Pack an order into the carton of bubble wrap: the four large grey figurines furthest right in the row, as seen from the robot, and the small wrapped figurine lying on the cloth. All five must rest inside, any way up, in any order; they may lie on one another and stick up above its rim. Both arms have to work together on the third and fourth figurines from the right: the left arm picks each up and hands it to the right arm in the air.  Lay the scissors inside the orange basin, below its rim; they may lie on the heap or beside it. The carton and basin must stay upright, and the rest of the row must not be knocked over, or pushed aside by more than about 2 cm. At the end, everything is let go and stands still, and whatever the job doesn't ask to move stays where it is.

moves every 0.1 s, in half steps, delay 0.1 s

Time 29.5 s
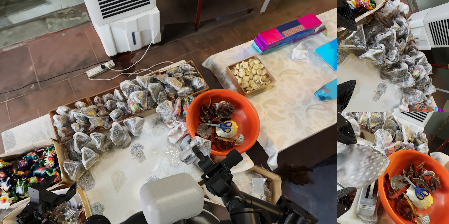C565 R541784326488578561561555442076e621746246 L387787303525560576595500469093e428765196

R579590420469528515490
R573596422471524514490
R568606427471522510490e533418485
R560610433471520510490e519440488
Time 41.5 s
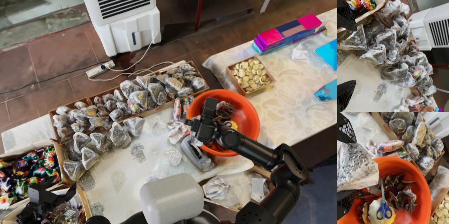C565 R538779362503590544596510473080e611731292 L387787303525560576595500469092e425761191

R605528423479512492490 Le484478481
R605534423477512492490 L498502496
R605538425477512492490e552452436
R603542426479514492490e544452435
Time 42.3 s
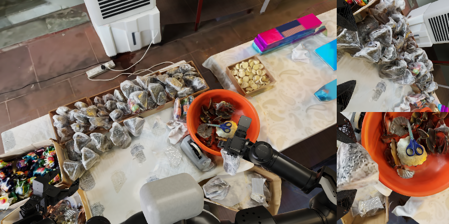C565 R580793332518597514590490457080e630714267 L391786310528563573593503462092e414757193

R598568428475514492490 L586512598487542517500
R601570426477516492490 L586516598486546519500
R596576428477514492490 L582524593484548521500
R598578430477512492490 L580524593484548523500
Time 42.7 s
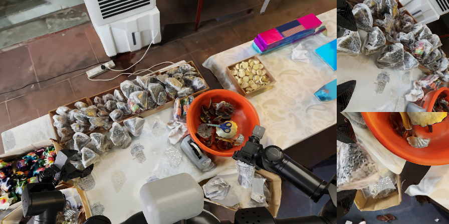C565 R599806319523597497584478451080e633710260 L407788329538574556577509437092e392751213

R592584432477512492490 L575528589484548523500
R590586433477514492490 L569528580484544521500
R550554456486508497490 L540520550489526515500
R550558458486508495490 L542520550489528513500
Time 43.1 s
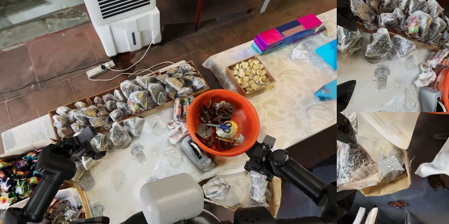C565 R616821308527595482579467448080e633712259 L421793347540584536552511416092e379740243

R532542473490504497490 L533518539491522511500
R550560456484506495490 L549520556491528513500
R558586455484508497490 L568530574487538517500
R571608442480512494490 L587534590484544519500
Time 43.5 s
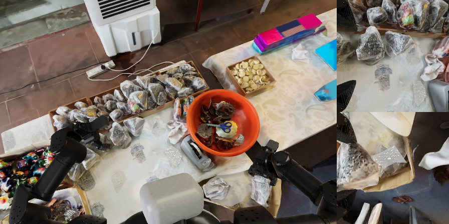C565 R625832303528592474576462447080e631717262 L429797357537590522533509406092e384739263

R557616449480510494490 L583540589486540519500
R544622460482508494490 L579542589487536517500
R531604466486508495490 L563542568489526511500
R526582472488506495490e452578526 L550538552493518507500
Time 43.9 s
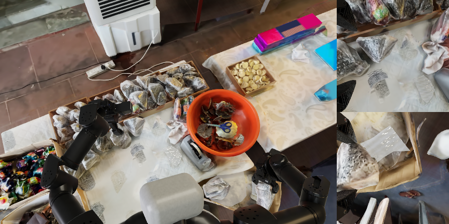C565 R635857296529588462571454447080e624732269 L447805377528596503502502400092e404739290

R518542481492504497490e471548510 L522526526496508504500
R503514486 L509510507
R503502490 L498504500
R503502490 L500504498
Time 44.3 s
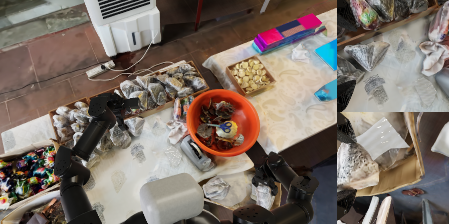C565 R637862295529587459569452447080e620740272 L449808380526597500499500400092e412737297

R503502490 L500504498
R501500490 L500504498
R499500492
R501500494
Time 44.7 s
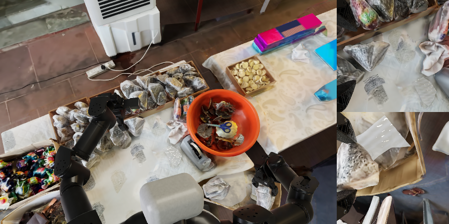C565 R637863294529586459569451447080e620740272 L449808380526597500499500400092e412737297

R504500496
R502500498
hold
hold
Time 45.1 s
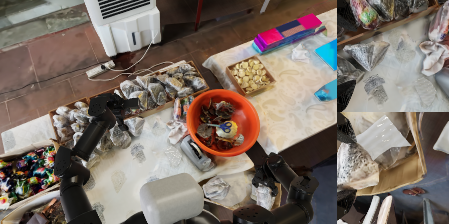C565 R637863293529586458569451447080e619740272 L449808380526596500499500400092e412738297

hold
R500504498
R500510500
R500512500
R498510502
R500510502
R498512502
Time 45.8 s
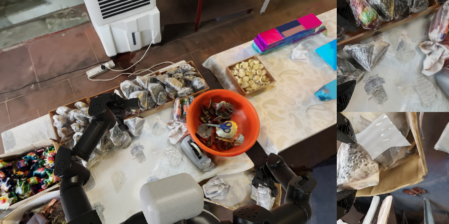C565 R638865293529586458569451447080e618741272 L449808380526596500499500400092e412738297

R498512502
R498510502
R498510504
R498510504
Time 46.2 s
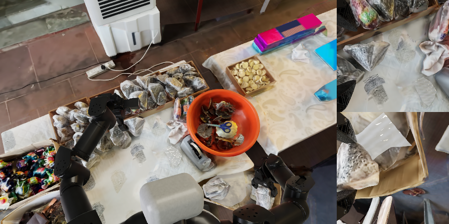C565 R638867293529586458569451447080e617743273 L449808380526596500499500400092e412738297

R498512504
R498510504
R498510504
R500500500
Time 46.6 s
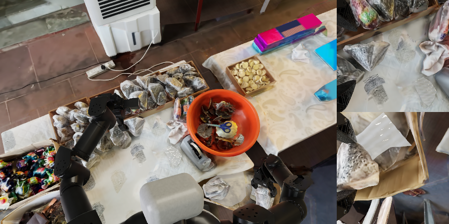C565 R638868293529586458569451447080e616744274 L449808380526596500499500400092e412738297

R500500500
hold
hold
R498502502500500500514
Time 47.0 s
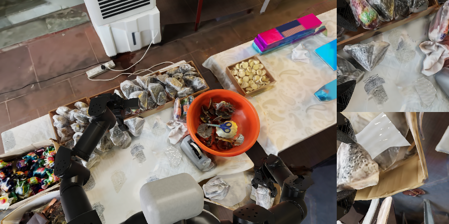C565 R638868293529586458569451447081e616744274 L449808380526596500499500400092e412738297

R498500502500500500513
R498500502500500500511
R498500502500500500505
hold
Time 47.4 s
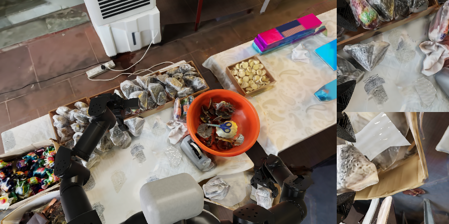C565 R638868293529586458569451447093e616744274 L449808380526596500499500400092e412738297

hold
hold
R479472512503500506500 L508526499
R458442523507500513500 L514550497500498500500
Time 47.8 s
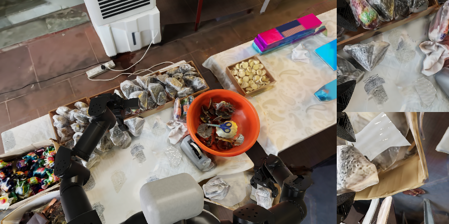C565 R636866293528587458570452447093e618741272 L449809380526596501499501400092e413739297

R435420535512500521500 L521564492
R417414537516500525500 L521564494
R406414540520498530500 L516556495
R402418538519498532500 L514548495
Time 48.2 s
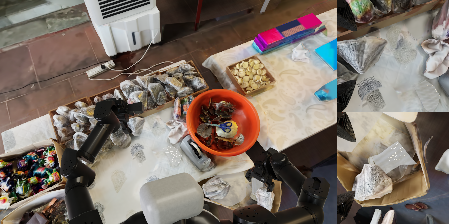C565 R620849301511594469577471442093e626729266 L453822379526596500500501400092e417742296

R400422538519500534500 L510534499
R398426540521500536500 L508526499
R398426542523498536500 L504514500500500502460
R396426541523498536500 L504506498500500502460
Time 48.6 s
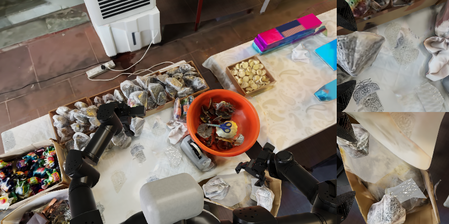C565 R601836308489598481580497440093e631720262 L454827379526597500500500400090e420744297

R394426541521498536500 L504500500500500500460
R396428541521500536500 L502500500500500500460
R394430541523500536500 L502502500500500500460
R394432539521500534500 L502502500500500500460
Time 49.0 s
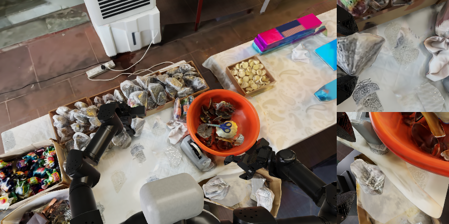C565 R578821317463593497576529442093e633714259 L454827379526597500500500400068e420744297

R392432539519498532500 L502488496500500500460
R392434539520498530500 L505474492
R388434541518500528500 L506464495
R386436539514500525500 L506458499
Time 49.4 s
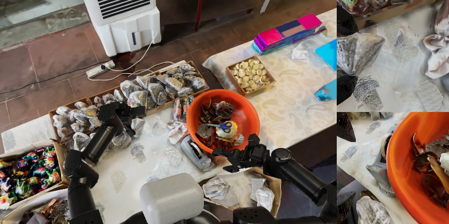C565 R553806327441580510566555448093e632715260 L455824377525597500500499400068e418744296

R384436538510498519500 L506458499
R384438538507498513500e482558527 L504460498
R380440538505498506500e471574534 L504474500
R379446534 L502486504
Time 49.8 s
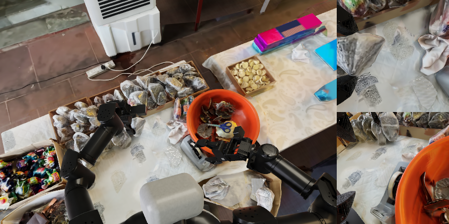C565 R532796334435574514561563452093e629722265 L456818376525597500500500400068e416743295

R393458527 L500492504
R412466525 L500494504
R455484514 L500494504
R484492501e490516503 L500494504
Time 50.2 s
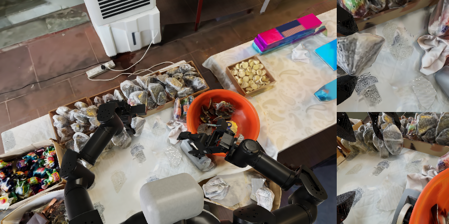C565 R513789340433573515560564452093e622734273 L456818376525597500500500400068e415743295

Re498510496 L502496502
L502496502
hold
hold
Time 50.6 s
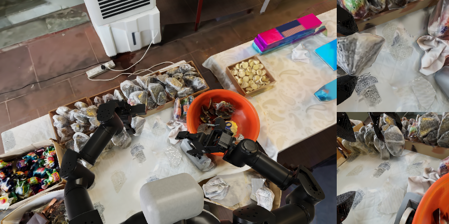C565 R512788340433573514560564452093e621736274 L456817377526597500500500400068e414744293

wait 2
L518482479513500489490
L534466457528500478490
L543470437537502471490
L548478432541504467490
L548482434543504467490
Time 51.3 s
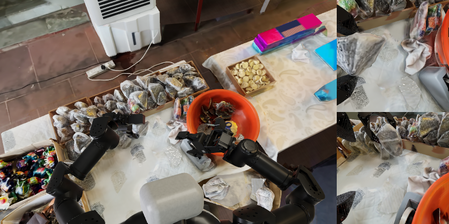C565 R512788340433573514560564452093e621736274 L464810370541589521502523403068e402750279

L544486435543502467490
L545490438541502467490
L543494437539502467490
L543494439539502467490
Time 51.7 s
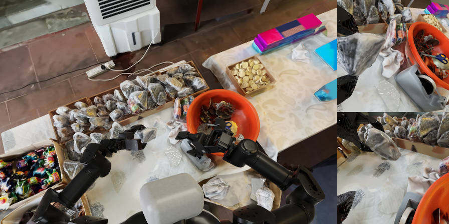C565 R512788340433573514560564452093e621736274 L474805359561564547509553416068e393756254

L543496439539502467490
L545498440541502467490
L547500440539500467490
L557498439537502467490
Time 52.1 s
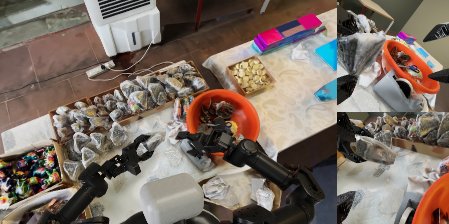C565 R512788340433573514560564452093e621736274 L483801349573530562523574437068e393759239

L564496437539502467490
L566492449533502469490
L568492460526502474490
L540492479515502485490
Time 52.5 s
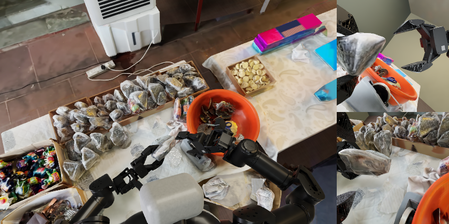C565 R512788340433573514560564452093e621736274 L497798338576492564541582461068e402767235

L515498493502500494490
hold
L502496498
L502496496
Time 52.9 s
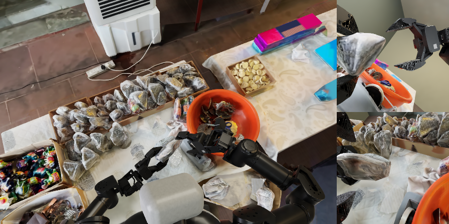C565 R512788340433573514560564452093e621736274 L499798337576490564542582462068e405769235

L502498496
hold
hold
hold
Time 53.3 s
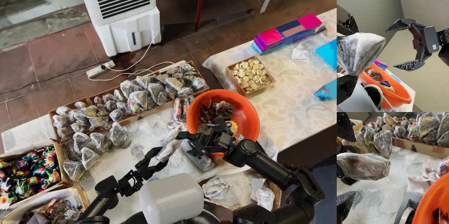C565 R512788340433573514560564452093e620736274 L499798337576489564543582462068e406769235

hold
R483520507
R467540511500498502500
R459550511
R461548513
R463540511
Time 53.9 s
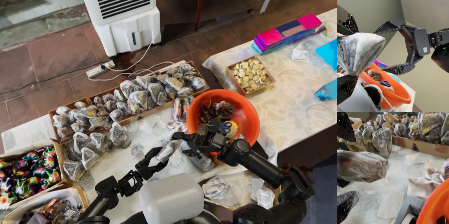C565 R506796342433573514560565453093e616742277 L499798337576489564543582462068e406769235

R469534507e469534507
R477526508e476526504
R484522505
R494512503500500500460
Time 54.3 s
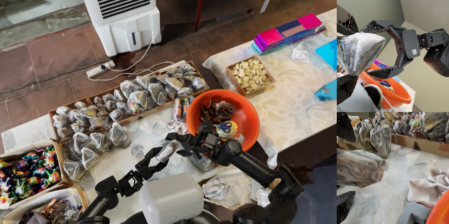C565 R500802343433573514560565453093e610748279 L499798337576489564543582462068e406769235

R498506500500500500460
R500502502500500500460
R500502502500502500460
R500500502500500500460 L502498498
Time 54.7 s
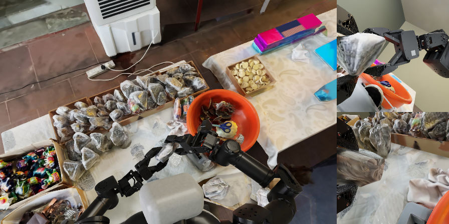C565 R499803343433573514560565453064e609748279 L499798337576489564543582462068e406769235

R498500500500500500460 L502498498
R500500502500500500460 L502498498
R500500502
hold
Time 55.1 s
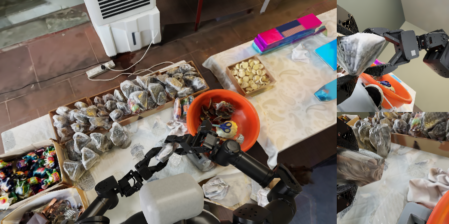C565 R499803343433573514560565453064e609748279 L499798337576490564543582462068e406769235

hold
hold
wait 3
L500498498500502500525
L500498498500502500525
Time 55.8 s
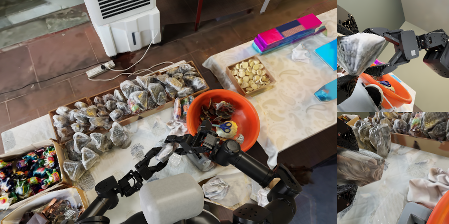C565 R499803343433573514560565453064e609748279 L499798337576490564543582462070e406769235

L500498500500500500521
L494508505498498502509
L475510488
L456512470
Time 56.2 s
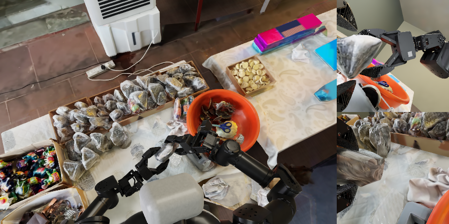C565 R499803343433573514560564453063e609748279 L499797336577489563543581462092e405768235

L445514461
L445512459
R535492493502496500490 L449512462
R569486486504494498490 L451512464
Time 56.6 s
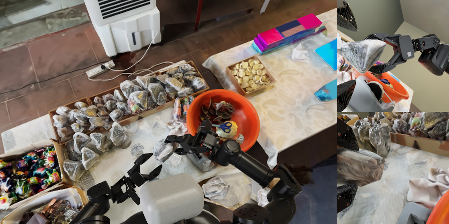C565 R500803343432573513561565454063e611747278 L490799328577489563543581461092e399764230

R608488479506492495490 L441520485493488489500
R619486464506486495490 L431528504484476477500
R628494461507486493490 L432538518478470470500
R628496461506484495490e550430450 L436540527477468468500
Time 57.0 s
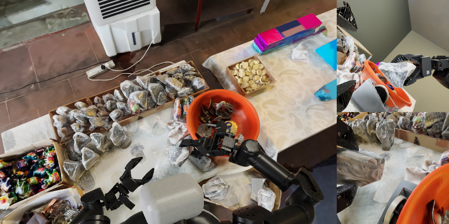C565 R524799336433574511567566465063e623735270 L476803327565484574560570462092e399763226

R630504457507484493490e540434453 L441538531475466466500
R500500500500500500490 L500500500500500500500
R500500500500500500490 L500500500500500500500
R500488478501490506490 L480482520499492490500
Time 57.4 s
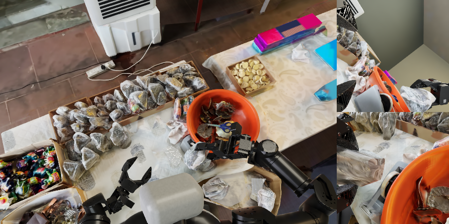C565 R532798331432573507568567472063e628727265 L472803330557482580571561464092e402765224

R536508501501502494490 L489502509498496496500
L498504502
hold
hold
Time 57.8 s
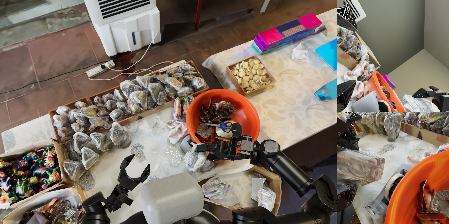C565 R537799331434575508570565471063e629726264 L471803331555481581572559465092e403766225

hold
R535504487500496498490 L476508518491488487500
R568506476502492498490 L453514534482476474500
R607520469503490492490 L449530532476470470500
R622528458503486492490 L449542528475468468500
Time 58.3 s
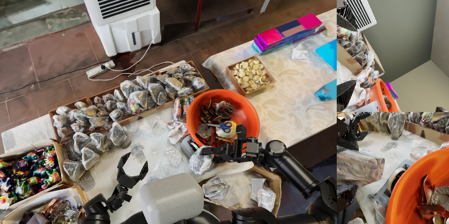C565 R548800326434575505572565477063e631721262 L463805337540483590585543471092e406768223

R626538456503484492490 L454544524475468466500
R624542456503482490490 L456542524475468466500
R618548456505482490490 L458542523477470466500
R616554458505482490490 L460538521477470464500
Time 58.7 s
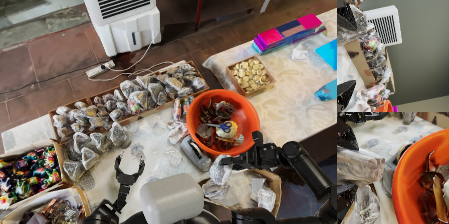C565 R570807318437578499577563489063e633714259 L454814342517492598597519485092e413771220

R610566455503478490490 L460540523477468464500
R604574457503478490490 L460538525477468466500
R592586458503480492490 L457540529477468466500
R586596457503480492490 L453538532477468466500
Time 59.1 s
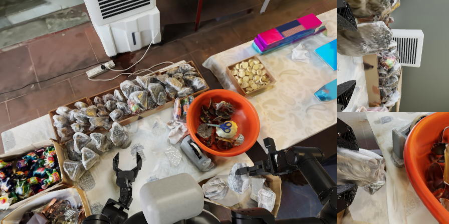C565 R595822309443582493582557506063e632716259 L444824348491511599599489510092e421774219

R572610458503480492490 L457536538480472470500
R561616463501480492490 L460528547484474473500
R545624468501482494490e469594505 L475514530491484485500
R534628479502484494490e459602509 L493496513
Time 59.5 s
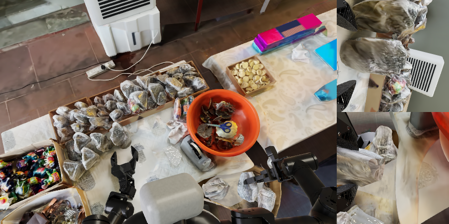C565 R607842303449585487583553520063e629726260 L437831354479526594593475528092e426776221

R515608485502490496490
R509588489500494496490 Le487498507
R506546499 Le487498507
R504514498
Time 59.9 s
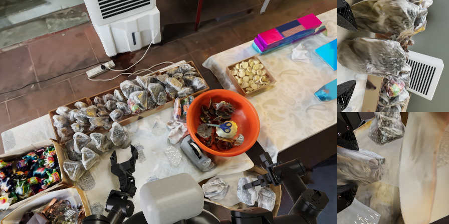C565 R610862301452586485582550527063e622741262 L437831355478526594592474529092e426776223

R506500502
hold
R502502498
R502502498
